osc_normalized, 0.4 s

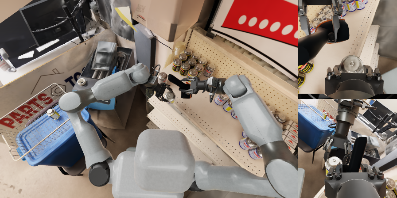R 466 -160 221, 38 65 -65, 90 -11 42, 53. L 442 -118 120, -4 -68 -74, -88 37 -30, 65. Camera -13 -2 945, 47 2 -89, 5 -100 0

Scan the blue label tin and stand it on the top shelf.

[0.000, 0.000, 0.000, 0.000, 0.000, 0.000, 0.72, 0.290, -0.024, -0.050, 0.084, 0.153, 0.145, 0.47]
